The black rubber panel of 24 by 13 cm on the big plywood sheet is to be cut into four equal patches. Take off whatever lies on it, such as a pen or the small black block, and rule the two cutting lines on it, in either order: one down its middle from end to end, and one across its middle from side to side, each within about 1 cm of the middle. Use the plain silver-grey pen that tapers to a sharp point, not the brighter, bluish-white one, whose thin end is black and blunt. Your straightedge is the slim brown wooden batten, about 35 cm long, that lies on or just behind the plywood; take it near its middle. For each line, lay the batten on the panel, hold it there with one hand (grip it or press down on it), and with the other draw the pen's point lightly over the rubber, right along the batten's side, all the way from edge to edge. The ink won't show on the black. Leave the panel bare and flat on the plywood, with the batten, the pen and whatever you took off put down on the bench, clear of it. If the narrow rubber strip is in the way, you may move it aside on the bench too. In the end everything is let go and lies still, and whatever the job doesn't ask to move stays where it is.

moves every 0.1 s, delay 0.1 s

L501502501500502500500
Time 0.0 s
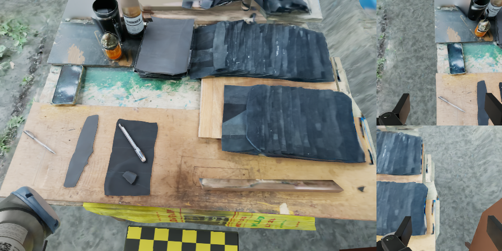C563 R641583324502588548600500495087 L376581336502587550600502493088

L504507505499506502500
L508515510497512504500
L513524515496519506500
L519533519495526508500
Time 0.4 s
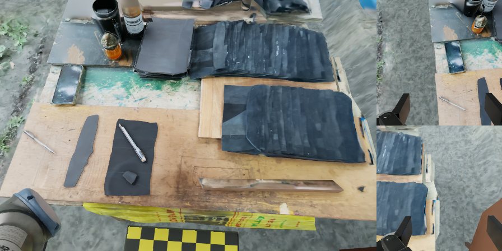C563 R641583324502588548600500495087 L378585338504588548598505483088

L527540522494531509500
L535547523494536511500
L542554522494540511500
L550560519494544512500
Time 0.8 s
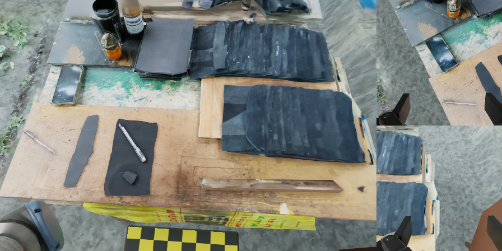C563 R641583324502588548600500495087 L388600346511592538582513445088

L557564515494547513500
L563568508494549513500
L566570501495550512500
L568571492495550512500
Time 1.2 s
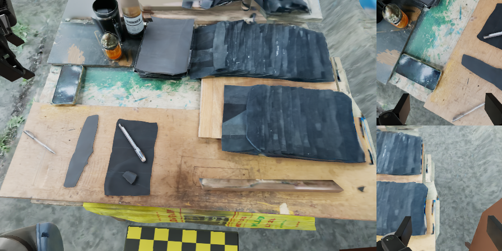C563 R641583324502588548600500495087 L409624351514596523533517407088

L568569485495550511500
L565567477495548511500
L559563472496546510500
L553559468497543509500
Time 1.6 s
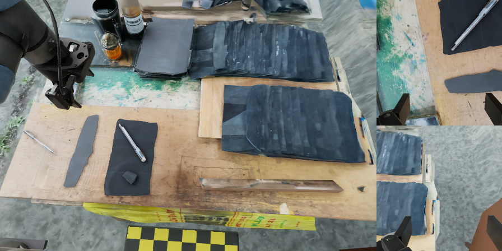C563 R641583324502588548600500495087 L434649345510599508470511405088

L546552467497539507500
L538544468497533506500
L529535472497527505500
L521526478498520504500
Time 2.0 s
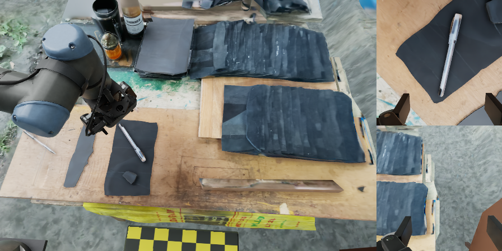C563 R641583324502588548600500495087 L451667333503600501429503430088

L512516487499512503500
L505507494500505501500
L501502499
hold
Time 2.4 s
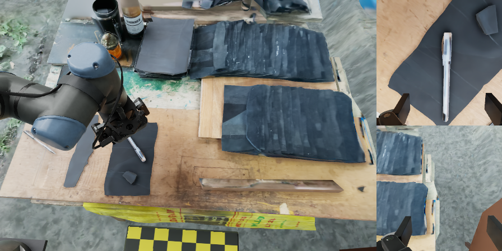C563 R641583324502588548600500495087 L455673329500600500420500441088

hold
hold
L500504500500500500460
L500508500500500500460
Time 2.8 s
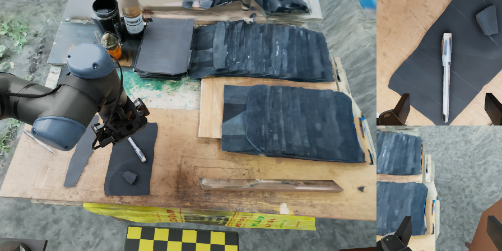C563 R641583324502588548600500495087 L455673329500600500419500441088

L500511499500500500460
L500510499500500500460
L500509498500500500475
L500509498499500500482
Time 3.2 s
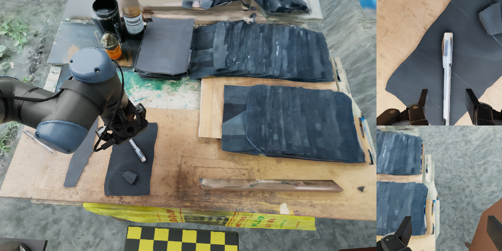C563 R641583324502588548600500495087 L455676329500600500419500441040

L500508498
L500507499
L500506499
L500506499
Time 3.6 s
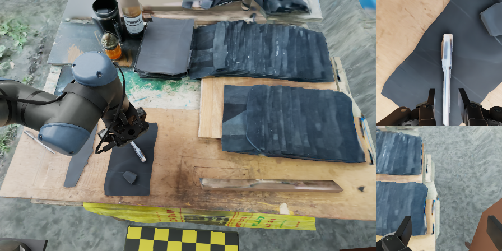C563 R641583324502588548600500495087 L455679328500600499419500441030

L500506499
L500505499
L500504499
L500504499
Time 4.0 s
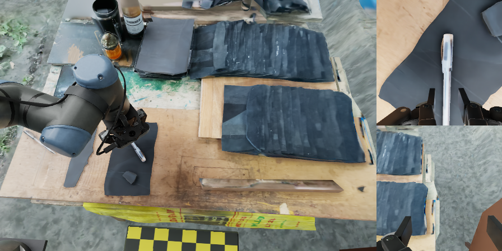C563 R641583324502588548600500495087 L455681328500600499419500441030

L500504499
L500504499
L500503500
L500503500
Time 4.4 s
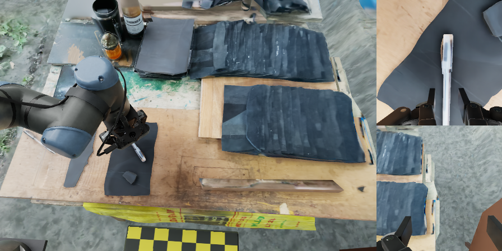C563 R641583324502588548600500495087 L455682328500600499419500441030

L500503499
L500503499
L500504499
L500504500
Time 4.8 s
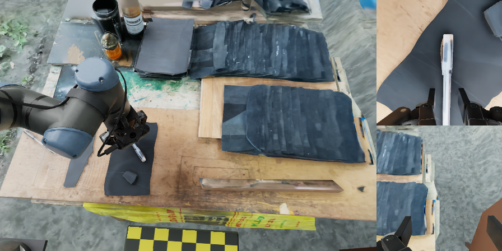C563 R641583324502588548600500495087 L455682328500600499419500441030

L500504500
L500503499
L500503499
hold
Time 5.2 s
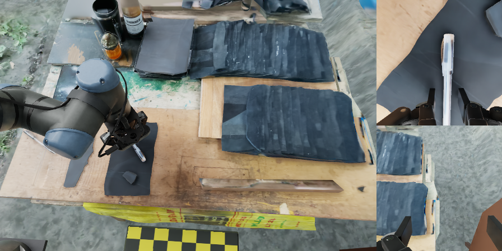C563 R641583324502588548600500495087 L455683328500600499419500441030

hold
hold
hold
L500501500500500500470
L500501500500500500470
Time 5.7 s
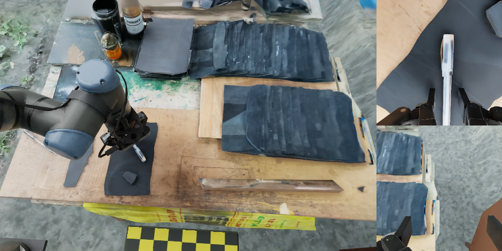C563 R641583324502588548600500495087 L455684328500600499419500441030

L500501500500500500471
L500500499500500500486
L500500500500500500493
L500500500500500500493
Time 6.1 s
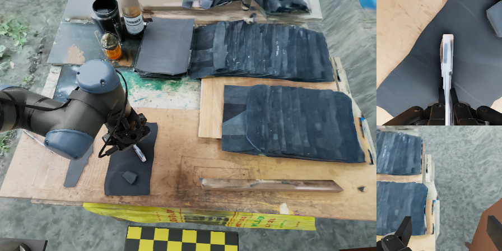C563 R641583324502588548600500495087 L455684328500600499419500441008

L500494500500500500493
L500488500
L500483501
L500482501
L500482501
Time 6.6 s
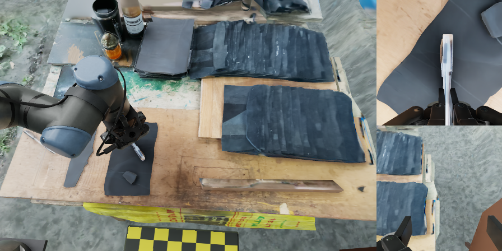C563 R641583324502588548600500495087 L455680328500600499419500441008

L500483501
L500489501
L500495501
hold
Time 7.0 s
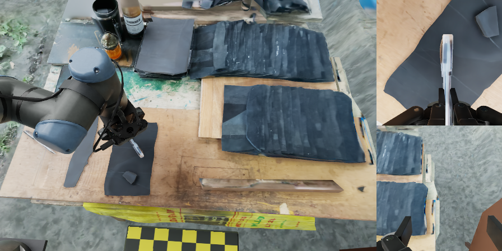C563 R641583324502588548600500495087 L455675328500600499419500441008

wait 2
L494499504500499500493
L476500515500496500493
L450501527500491500493
L425503534500487500493
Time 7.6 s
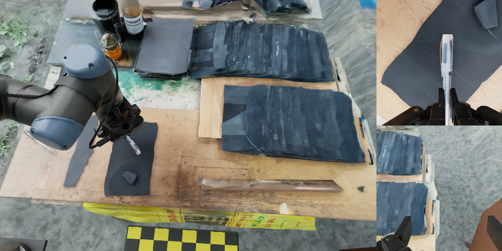C563 R641583324502588548600500495087 L449675331500600499421500438008

L408504534500485500493
L400504529500484500493
L400504520500484500493
L410503510500485500493
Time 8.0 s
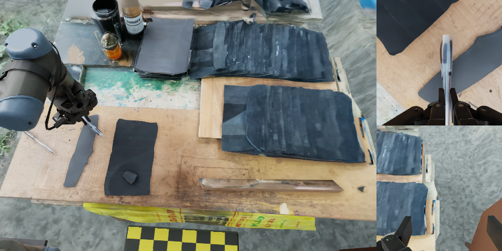C563 R641583324502588548600500495087 L416677343501600499435500424008

L428503502500489500493
L453502499500493501493
L479501499500497501493
L495500500
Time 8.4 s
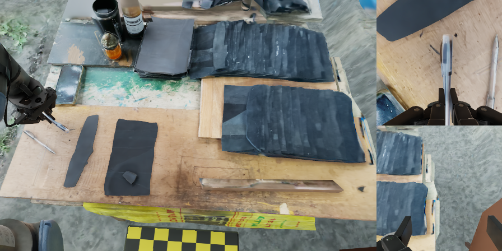C563 R641583324502588548600500495087 L392677344500600499445499416008

hold
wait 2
R495501504
R482502514498497500500
R462506530496493501500
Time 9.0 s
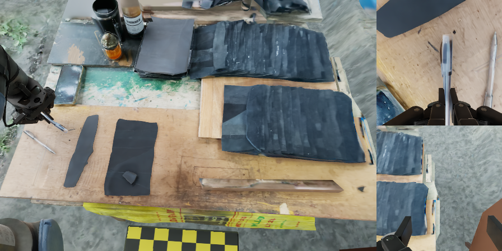C563 R640583325502588548600500496087 L391677344500600499446499416008

R438510544494489501500
R414517552493486501500
R391525554491483500500
R370535550490481500500
